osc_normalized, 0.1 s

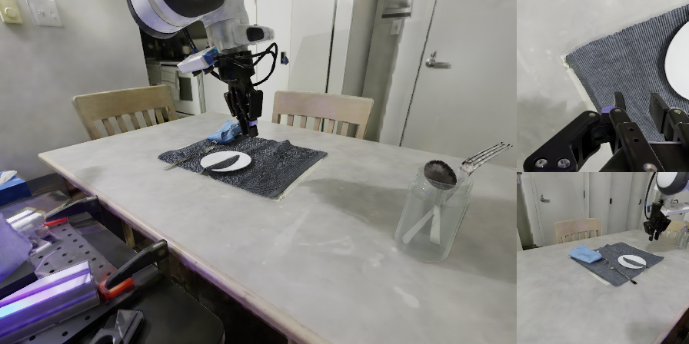R 482 -81 128, 7 -17 -98, 36 92 -13, 30. Camera 45 -443 299, 71 55 -44, 61 -79 -1

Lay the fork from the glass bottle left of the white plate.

[-0.003, -0.049, 0.014, -0.003, -0.008, -0.018, 0.31]
